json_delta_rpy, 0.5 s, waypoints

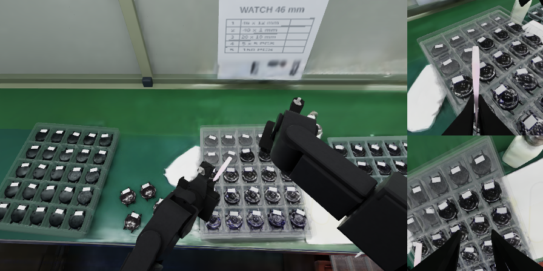R 612 -136 105, 27 -4 -96, -36 -93 -6, 39. L 535 31 61, 68 -45 -58, -55 -83 -1, 5. Camera 287 28 670, 55 4 -84, 3 -100 -3

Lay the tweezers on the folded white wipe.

{"right": {"position": {"x": 29.0, "y": -46.7, "z": 7.3}, "rotation": {"roll": -3.7, "pitch": -13.1, "yaw": 11.0}, "grip": 0.48}, "left": {"position": {"x": 40.9, "y": 66.7, "z": -10.6}, "rotation": {"roll": -0.4, "pitch": 0.1, "yaw": 1.4}, "grip": 0.00}}
